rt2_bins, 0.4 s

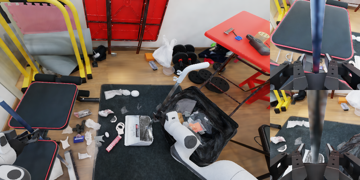R 512 -109 385, 78 12 -62, 14 -99 -2, 46. L 412 589 546, 72 -5 -69, 4 -99 11, 43. Camera 153 220 1197, 57 -20 -80, -17 -98 12

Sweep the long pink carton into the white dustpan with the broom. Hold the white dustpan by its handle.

0 128 128 128 129 128 128 254 128 128 128 127 128 128 255
